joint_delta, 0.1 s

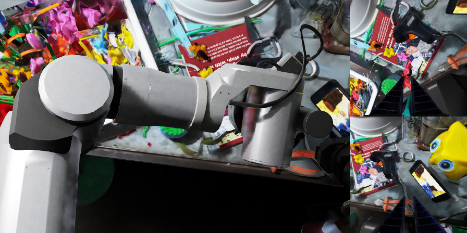R joints -13 -45 34 -133 -16 80 -46, 346 -173 166, 56 12 -82, 20 -98 0, 17. L joints -82 27 -84 -92 59 77 37, 375 6 151, 27 2 -96, -59 -79 -19, 16. Camera 178 100 1062, 17 3 -98, 15 -99 0

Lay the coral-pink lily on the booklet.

R500500500500500500500501 L557457469593450408624493
